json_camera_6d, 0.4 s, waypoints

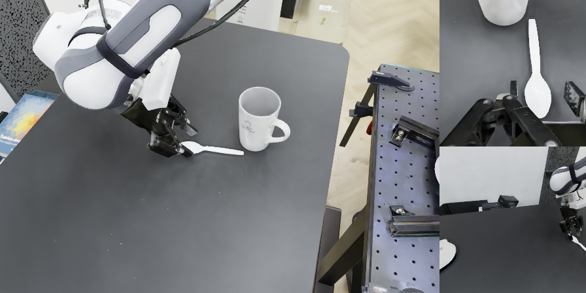R -66 -9 734, 63 51 59, -9 80 -59, 56. Camera 620, 0 -59 -81
{"arm": {"position": [-0.066, -0.009, 0.734], "rotation": [0.771, -0.316, -0.554, -0.094, 0.803, -0.589], "gripper": 0.056}}

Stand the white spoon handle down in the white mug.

{"arm": {"position": [-0.064, -0.002, 0.746], "rotation": [0.781, -0.299, -0.548, -0.101, 0.806, -0.584], "gripper": 0.056}}
